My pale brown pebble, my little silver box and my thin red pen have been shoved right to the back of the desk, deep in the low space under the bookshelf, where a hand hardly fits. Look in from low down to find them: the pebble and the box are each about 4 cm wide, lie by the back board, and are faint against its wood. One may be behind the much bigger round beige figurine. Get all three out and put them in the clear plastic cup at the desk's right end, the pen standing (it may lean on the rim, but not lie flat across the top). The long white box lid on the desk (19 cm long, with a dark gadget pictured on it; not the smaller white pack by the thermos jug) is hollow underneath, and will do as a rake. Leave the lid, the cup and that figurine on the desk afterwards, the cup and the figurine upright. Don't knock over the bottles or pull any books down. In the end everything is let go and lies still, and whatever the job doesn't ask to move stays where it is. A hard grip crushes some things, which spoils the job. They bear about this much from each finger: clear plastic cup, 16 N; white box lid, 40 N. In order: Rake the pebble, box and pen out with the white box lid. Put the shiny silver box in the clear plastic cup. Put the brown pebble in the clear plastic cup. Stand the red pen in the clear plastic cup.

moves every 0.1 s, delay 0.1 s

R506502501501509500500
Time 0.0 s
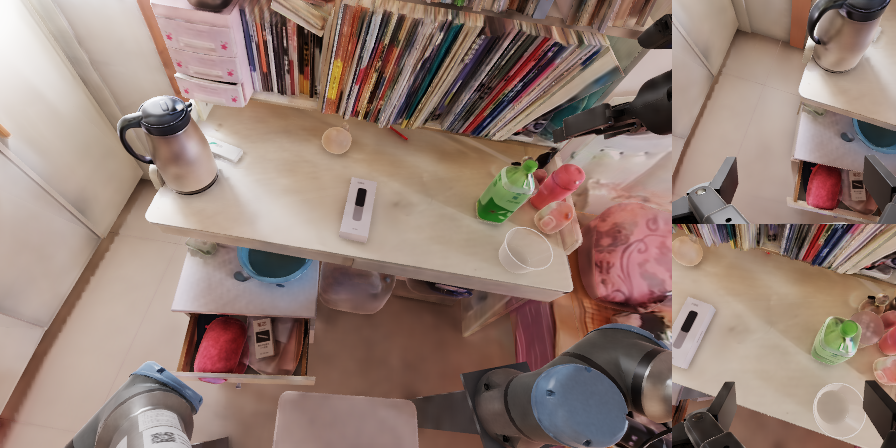C559 R607587351492588546598500517088 L387588312493588547598498518088

R513504503501518500500
R515510502503526500500
R512514500504527500500
R506518499507527499500
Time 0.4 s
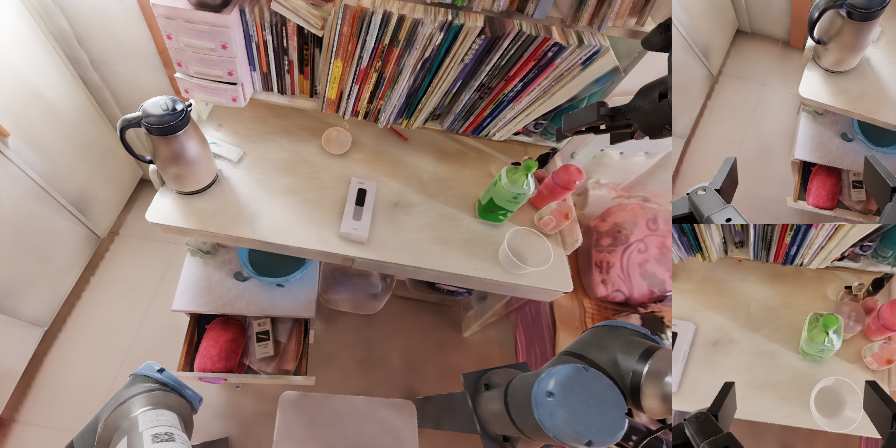C559 R611590352503587549600500495088 L387588312493588547598498518088

R503518501509526498500
R495517506514521496500
R490515509517516495500
R477512515520508493500
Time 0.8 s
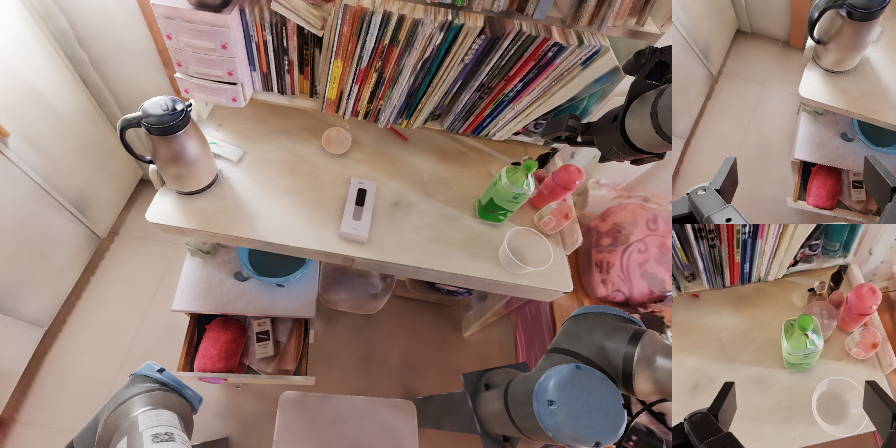C559 R610597353524578558593500463088 L387588312493588547598498518088

R469510518522503491500
R455507520523497490500
R448506519524494490500
R440507516524493491500
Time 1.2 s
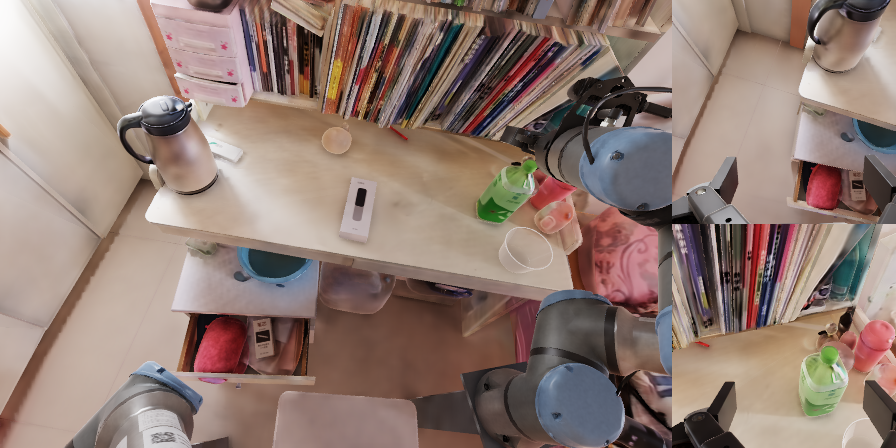C559 R596600360531555578593500463088 L387588312493588547598498518088

R436508512524493491500
R431511507522492493500
R428513503521491493500
R424517499519489495500
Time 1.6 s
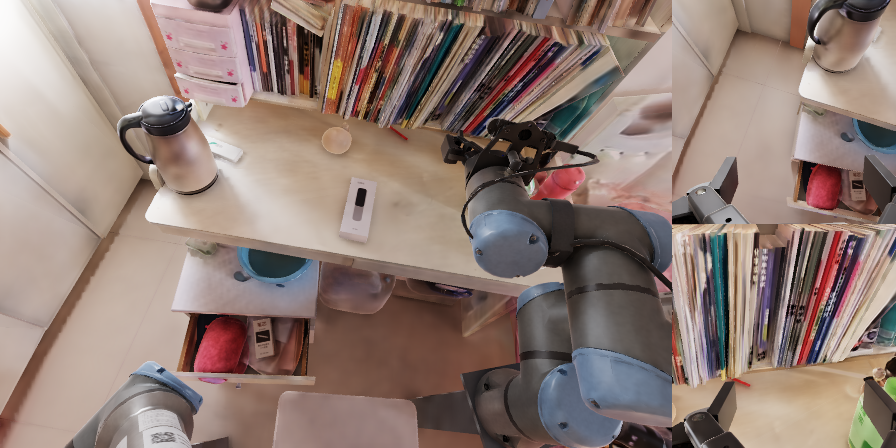C559 R572604363526527593596500472088 L387588312493588547598498518088

R421518497519488495500
R420523494516486497500
R419527493514486498500
R422537491510485499500
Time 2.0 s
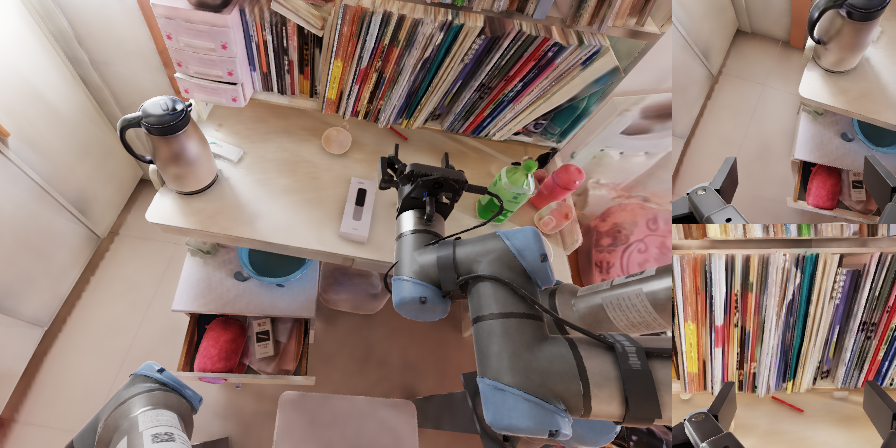C559 R543612361511505599599500489088 L387588312493588547598498518088

R426543490507485500500
R443545490504488500500
R464535494500492500500
R484520498496495500500
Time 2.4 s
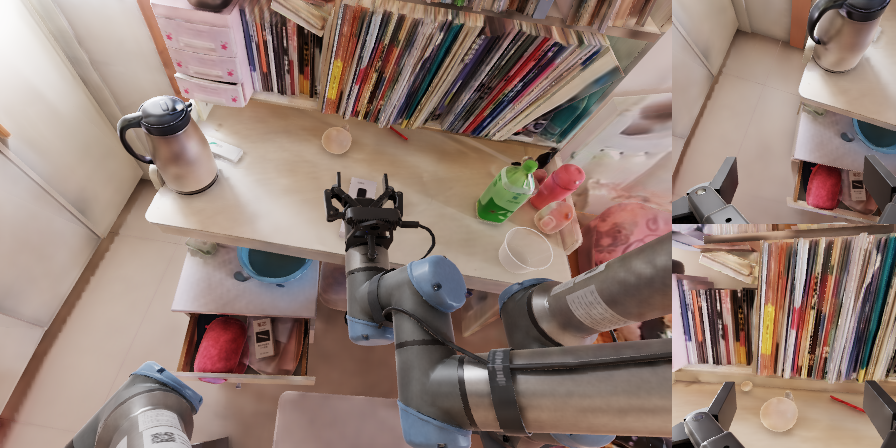C559 R522625358497498600600500503088 L387588312493588547598498518088

R475531496494493500500
R479527496494494500500
R482540496493496500500
R493538497492499500500
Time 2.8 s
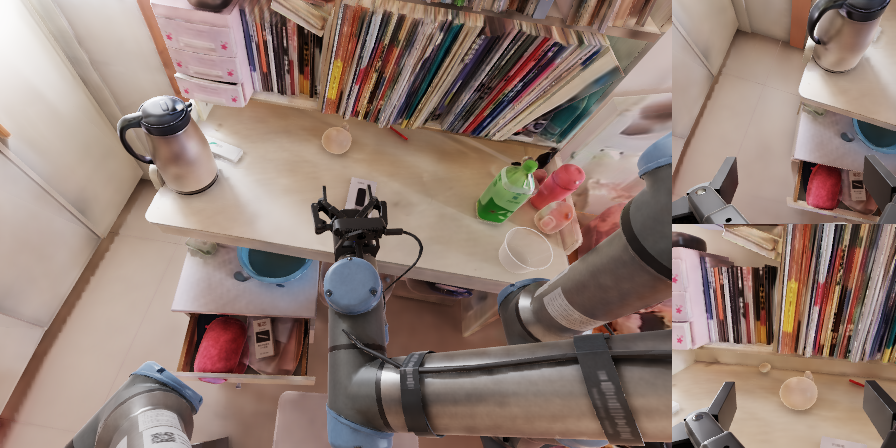C559 R515636357490505599599500510088 L387588312493588547598498518088

R497554497490501500500
R498539497492501500500
R507540497493504500500
R512523498496505500500
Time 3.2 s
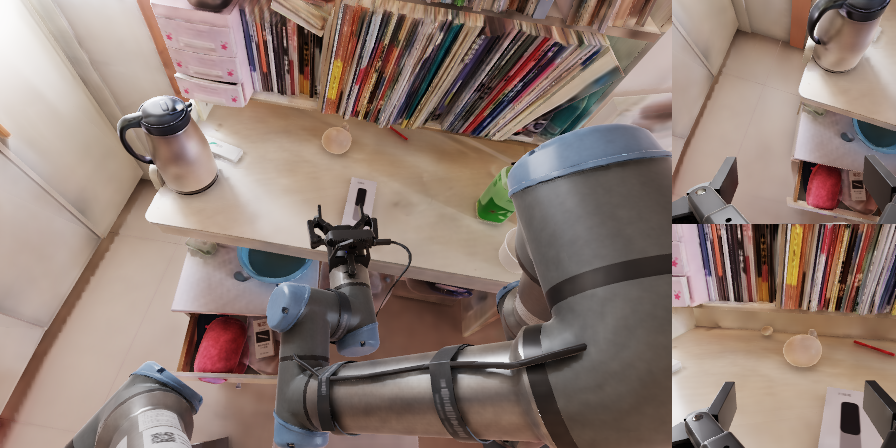C559 R515651356492515599600500508088 L387588312493588547598498518088

R521541498493509500500
R524538497493510500500
R528541497493512500500
R519527497496508500500
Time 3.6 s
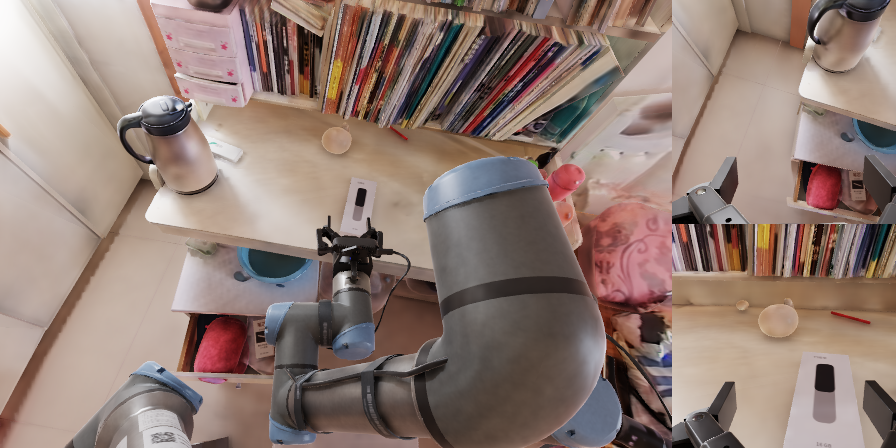C559 R524665355504523597600500496088 L387588312493588547598498518088

R512521498497505500500
R504510499
R502505499
hold
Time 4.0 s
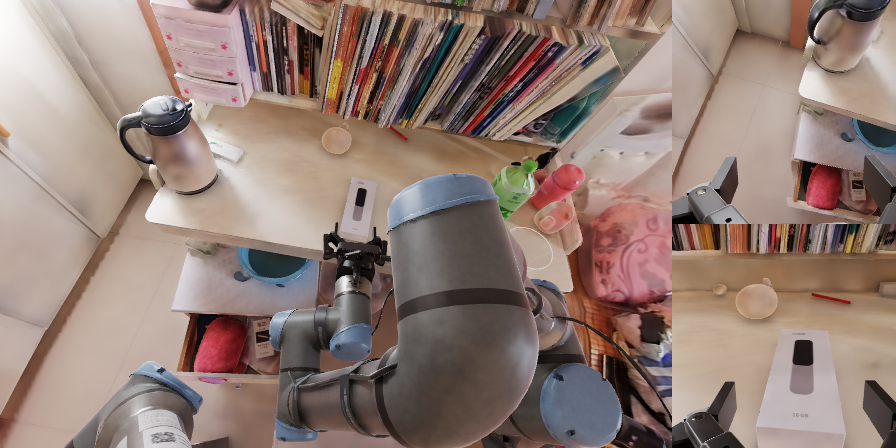C559 R526670354508525596600500492088 L387588312493588547598498518088

hold
hold
hold
R502507506499503500500
R503514512499506500500
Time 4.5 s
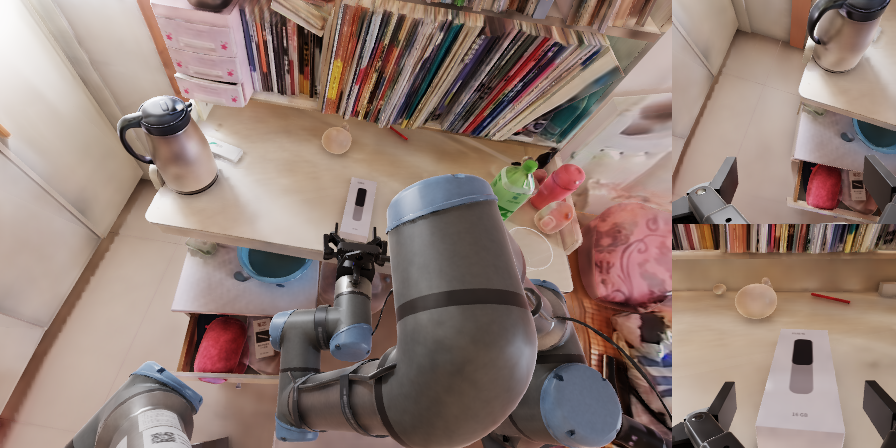C559 R527671354509526596600500491088 L387588312493588547598498518088

R505525518500509500500
R505531518500509500500
R504530513500505500500
R503524508
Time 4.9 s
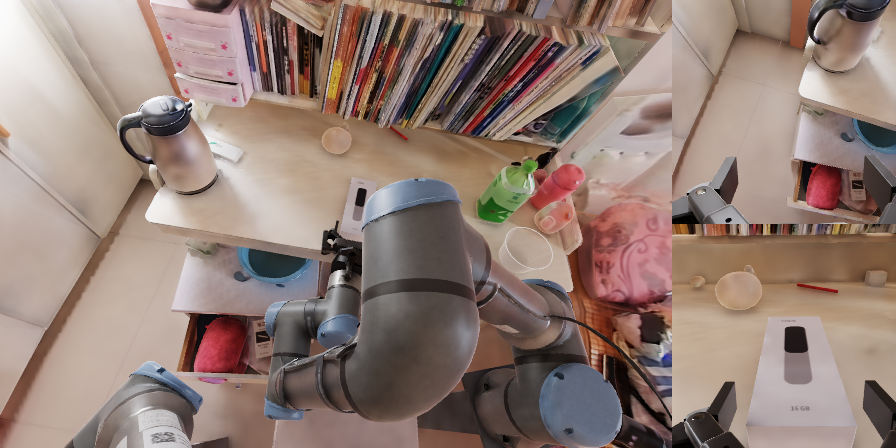C559 R528681360519526595598500481088 L387588312493588547598498518088

R501513503500500500460
R501506502501500500460
R500501500501500500460
R500500500500500500460
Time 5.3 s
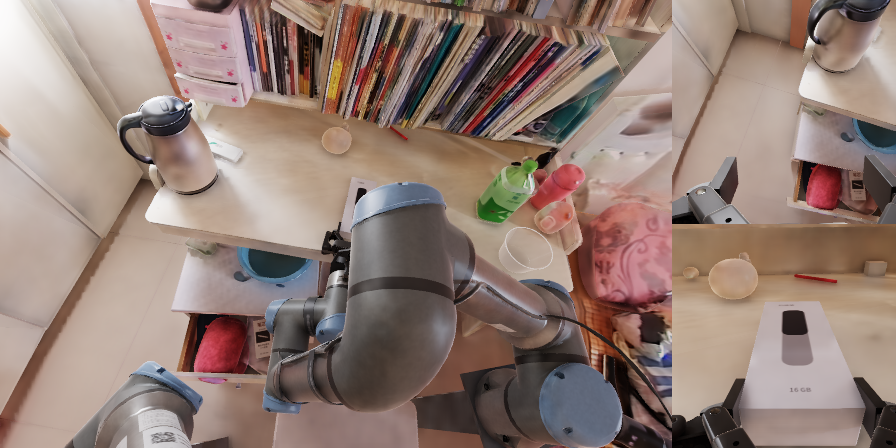C559 R528684361518525595598500481075 L387588312493588547598498518088

R500500500500500501460
R500500500500500501460
hold
hold
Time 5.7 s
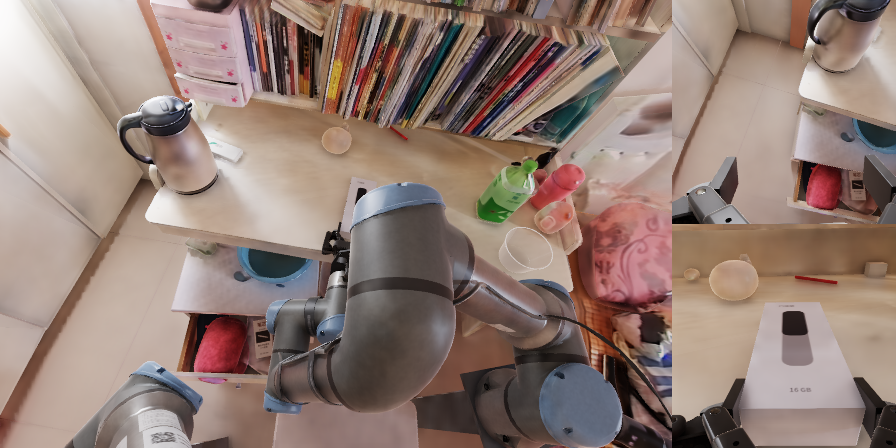C559 R528684361518525595598500481075 L387588312493588547598498518088

hold
R500493500500498500490
R501486500500496500490
R488481506500493500490
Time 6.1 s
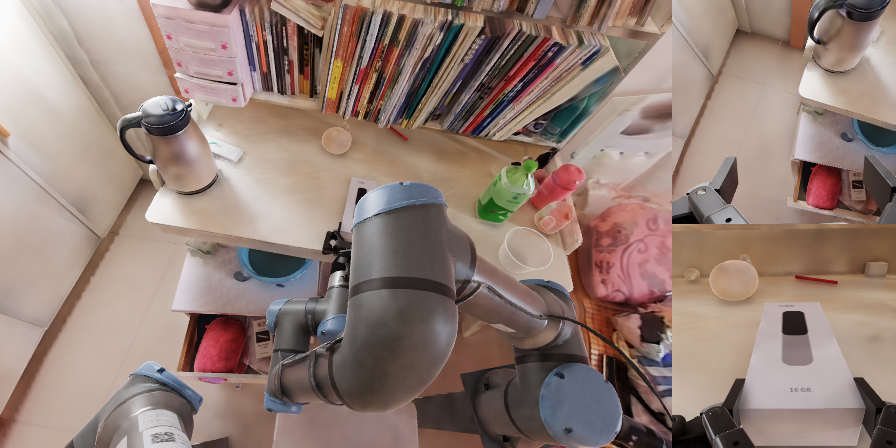C559 R529682361516526595599500483075 L387588312493588547598498518088

R474481512500492500490
R456487520500491500490
R448492523501491500490
R443497525501491500490
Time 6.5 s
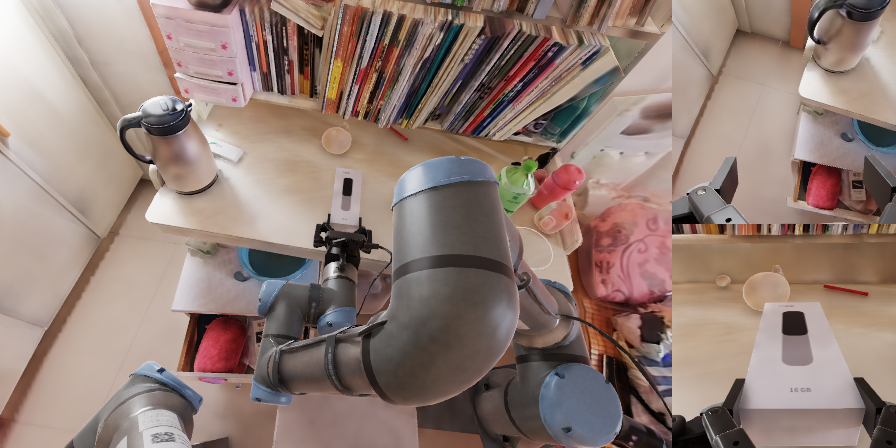C559 R515678367505526596600500494075 L387588312493588547598498518088

R443497525500492500490
R449497523500493500490
R453497522500493500490
R468498516501495500490
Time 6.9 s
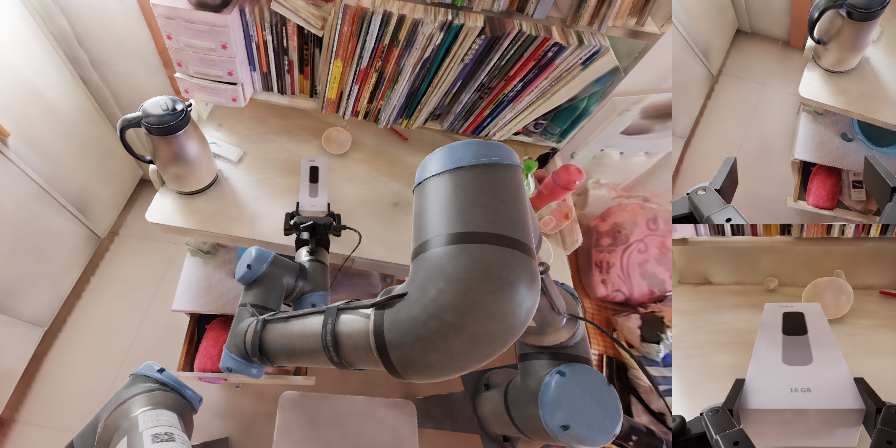C559 R496677375496526597600500505075 L387588312493588547598498518088

R477498511500497500490
R491499505
R496500503
hold
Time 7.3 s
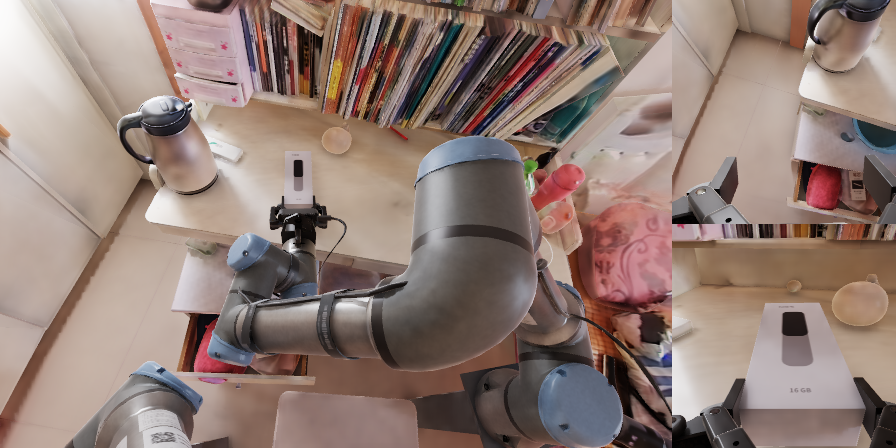C559 R490676377493526596600500507075 L387588312493588547598498518088

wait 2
R497499508
R492498514500502500490
R481495531500505500490
R474494542501507500490
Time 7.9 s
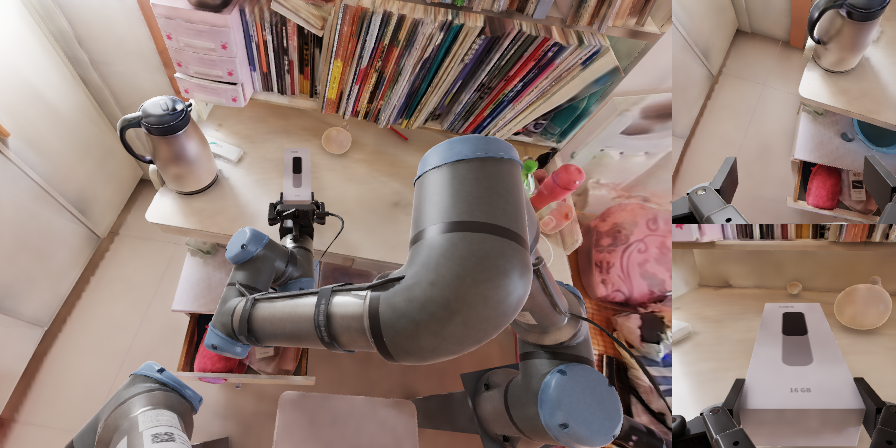C559 R487676381494526596600500506075 L387588312493588547598498518088

R474492558501508500490
R477493563501508500490
R487495568500506500490
R494498566500505500490
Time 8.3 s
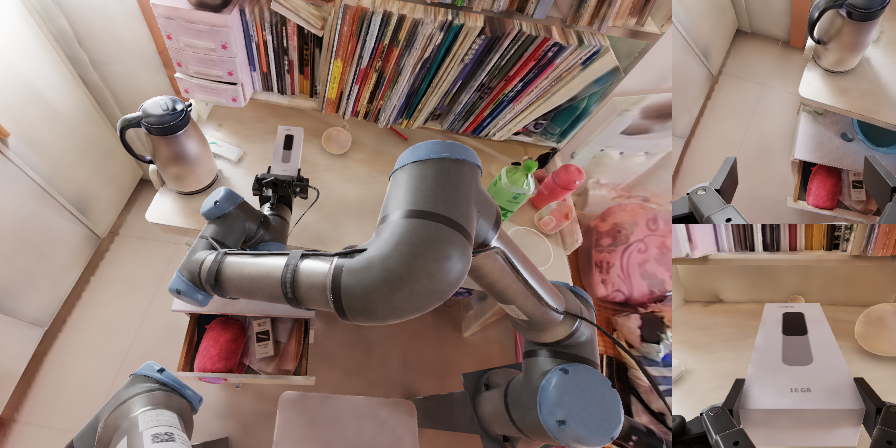C559 R477673404504525597600501495075 L387588312493588547598498518088

R504500565500503499490
R506500565
R509501564500502500490
R508501564
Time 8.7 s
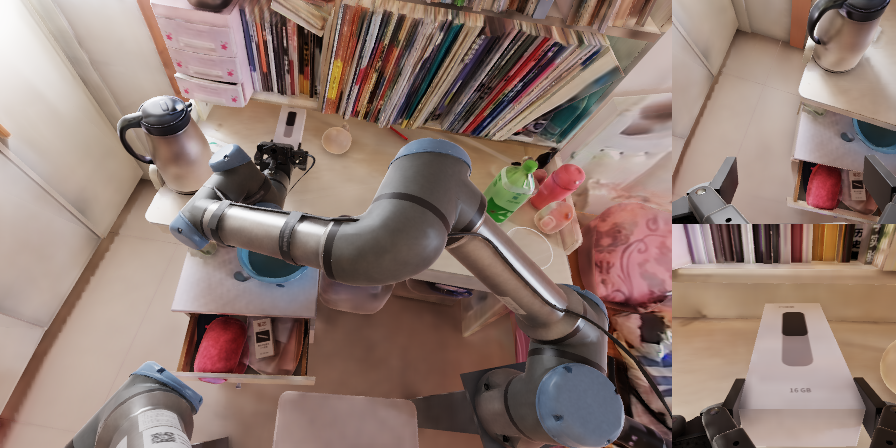C559 R479673428507525597600500492075 L387588312493588547598498518088

R507501560500502500490
R507501557500502499490
R506501542
R505502529
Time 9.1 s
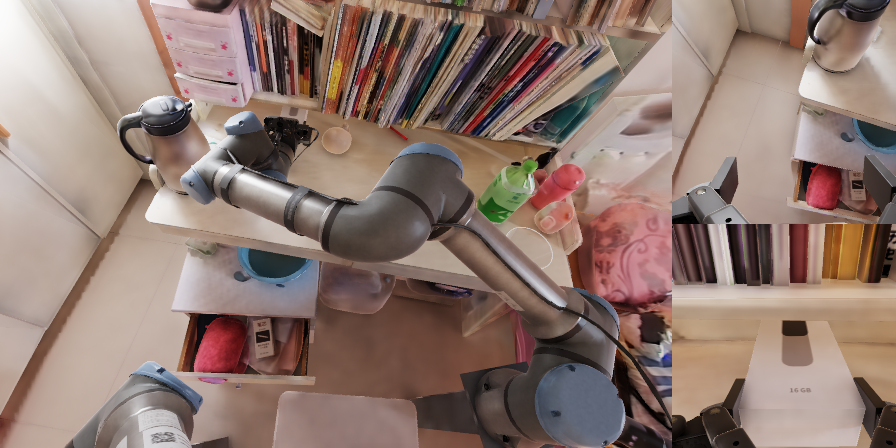C559 R481673447510525596600500490075 L387588312493588547598498518088

R503503514
R501504508
R501512502
R500518501
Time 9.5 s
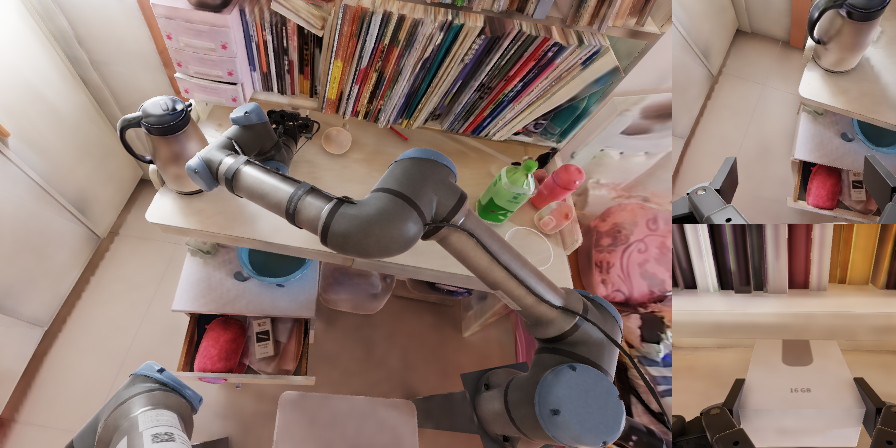C559 R482674453510525596599500490075 L387588312493588547598498518088

R501523500
R500523500
R500515494
R498506488
